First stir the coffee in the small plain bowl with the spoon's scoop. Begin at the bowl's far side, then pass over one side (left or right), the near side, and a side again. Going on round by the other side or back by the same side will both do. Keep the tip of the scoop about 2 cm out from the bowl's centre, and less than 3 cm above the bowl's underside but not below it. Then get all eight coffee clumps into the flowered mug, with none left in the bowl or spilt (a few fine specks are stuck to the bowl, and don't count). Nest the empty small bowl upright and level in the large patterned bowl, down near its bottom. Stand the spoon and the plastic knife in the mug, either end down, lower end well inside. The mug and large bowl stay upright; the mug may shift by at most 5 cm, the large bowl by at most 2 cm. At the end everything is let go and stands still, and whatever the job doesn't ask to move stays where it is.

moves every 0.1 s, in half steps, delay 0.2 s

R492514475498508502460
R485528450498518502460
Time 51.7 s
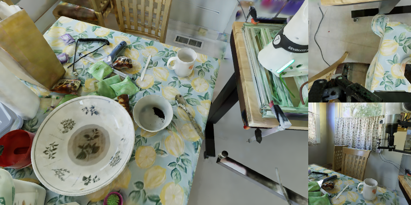C564 R565587403514598514484516403088e668486365

R482532442498518502460
R478538428498522502467
R475542421497524505476
R472546413497528505485
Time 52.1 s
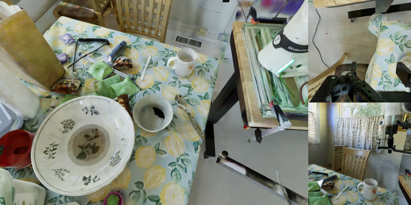C564 R564590398514598513478516404062e667486365

R478536428497522505494
R478538428497522505500
R475538425497524505500
R474544415497526505500
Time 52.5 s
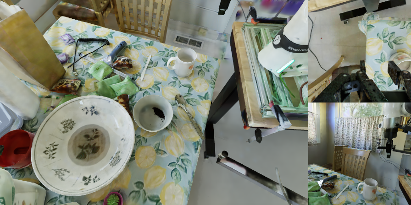C564 R561596387513599510467514407042e662484365

R480536428499522504500
R480538426499522504500
R479540422497522505500
R476544413497524505500
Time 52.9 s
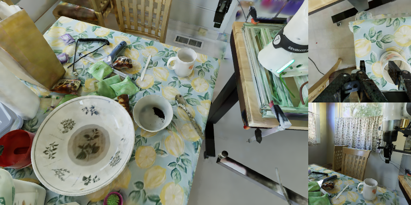C564 R558601377512599508457512410042e658482366

R482536426496520503500
R481538424498520502500
R479538420497520505500
R475542411497522505500
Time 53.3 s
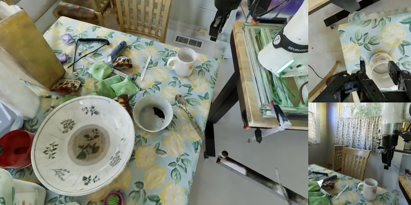C564 R555606367511599506449511415042e652481366

R479534424496518503500
R479534420496520503500
R474534417496522503500
R471538405496524503500
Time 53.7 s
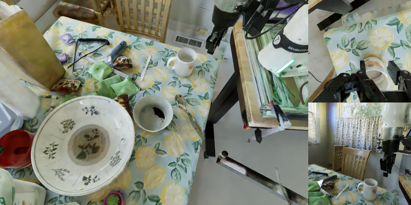C564 R553612357509600505441509419042e645479365

R477532420496518503500
R476534416496520503500
R476536413496522503500
R474540403496524503500
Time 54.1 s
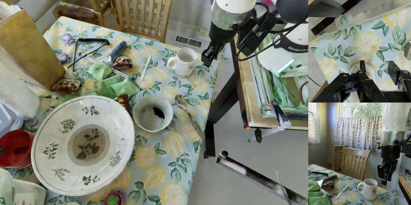C564 R550617346507600504434507425042e637479364

R478532418496520501500
R477534420496520503500
R473536419498522502500
R471540411499524504500
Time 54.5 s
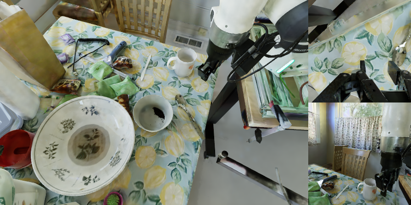C564 R548622335505600502427505432042e628479363

R475534425498520502500
R475540423498520502500
R473544421498522502500
R472550415498524502500
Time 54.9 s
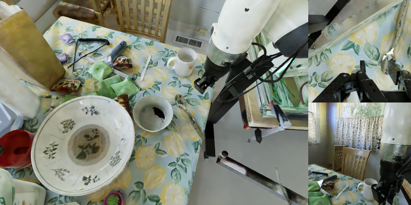C564 R546627324503600501421503439042e618480363

R479542424496520501500
R483546434496518501500
R483546448498516500500
R482546456500514502500
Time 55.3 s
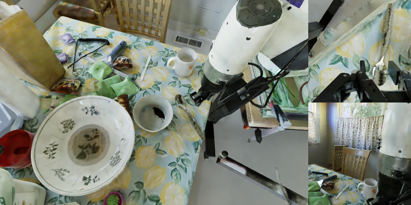C564 R543633315501600501415501447042e606483363

R483542462500512502500
R483536468500510500500
R484530474498508500500
R485524482
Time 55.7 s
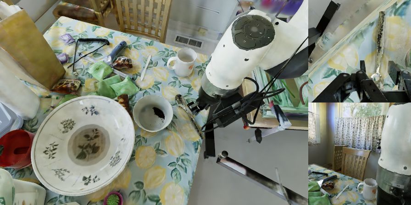C564 R542639309501600500412501452042e598487362

R486524486
R488522489
R490522489
R490520489
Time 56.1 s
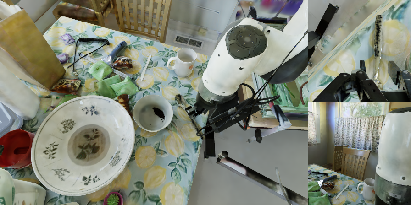C564 R541642307501600500411501454042e593489361

R491514491
R491510493
R489504493
R489502495
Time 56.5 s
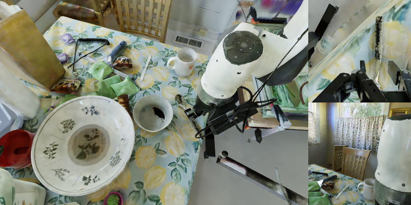C564 R541645306502600499411501454042e591491360

R491502495
R491502495
R493502495
R495502497
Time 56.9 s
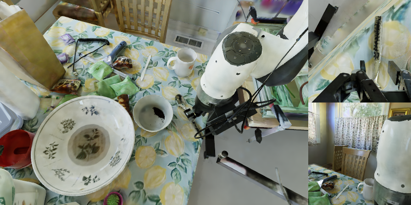C564 R541645306501600499411501455042e591491360

hold
hold
hold
hold
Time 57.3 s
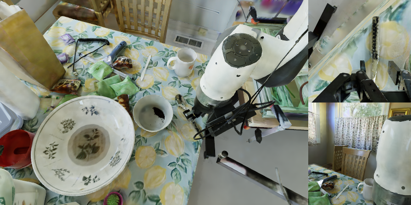C564 R540645306501600500411500455042e590492359

hold
R499518492
R496538484
R498554486
R498562488
R499554492
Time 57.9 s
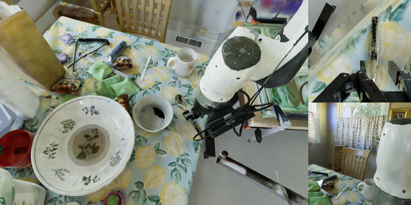C564 R540649305500600500411500455042e588494358

R497542494
R495524497
R495512497
R495502497500500502460
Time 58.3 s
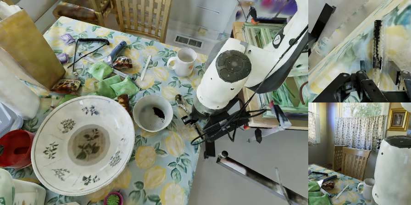C564 R540655304501600500411501455042e583498356

R497498496500500502460
R500498498500500502461
R504500501502500500470
R505500503502500500479
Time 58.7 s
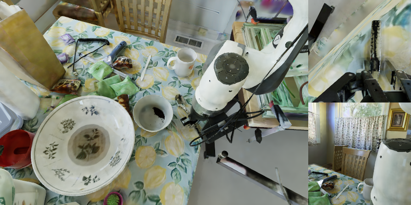C564 R539656304500600500411500455025e582499355

R503500504502500500485
R503500504502500500485
R503500504502500500485
R503500504
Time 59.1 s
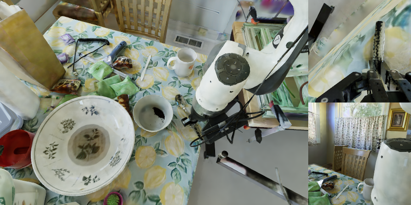C564 R539656303500600500411500455015e583498355

R503500504
R503500504
R503500504
R503472504500500498490
R503442504
R499402504486496490490
R495366509475494483490
R491352523465490479490
R491354538462488477490
R492368542460486475490
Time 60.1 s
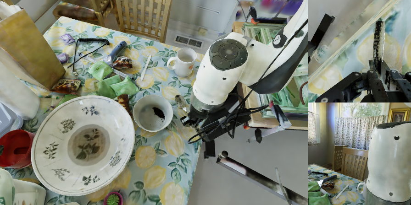C564 R537645300505599490411500455015e586494361

R493380533458486474490
R482388517456486472490
R468392500453484470490
R449396483451484470490
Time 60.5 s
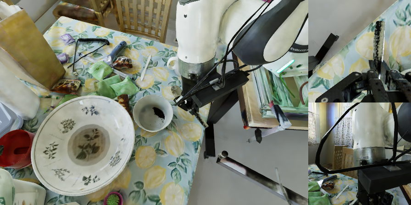C564 R534627305518594471412502452015e594488373

R433400469447484469490
R423410458443486468490
R419420457441486466490
R418430461440488464490
